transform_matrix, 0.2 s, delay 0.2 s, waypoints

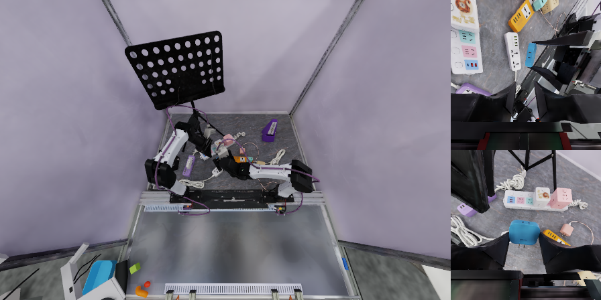R 208 63 155, 74 46 -49, 56 -82 8, 68. L 224 141 209, -8 -64 -76, -63 -56 54, 40. Camera -151 35 941, 48 0 -88, 0 -100 -1
right matrix: 0.363 0.560 0.744 0.208 0.336 -0.824 0.456 0.063 0.869 0.085 -0.488 0.155; gripper: 0.068
left matrix: 0.776 -0.625 -0.084 0.224 -0.521 -0.561 -0.644 0.141 0.356 0.543 -0.761 0.209; gripper: 0.040

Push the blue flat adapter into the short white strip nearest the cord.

right matrix: 0.210 0.625 0.752 0.194 0.282 -0.775 0.565 0.064 0.936 0.093 -0.339 0.189; gripper: 0.051
left matrix: 0.751 -0.638 -0.171 0.215 -0.547 -0.456 -0.702 0.109 0.370 0.620 -0.692 0.222
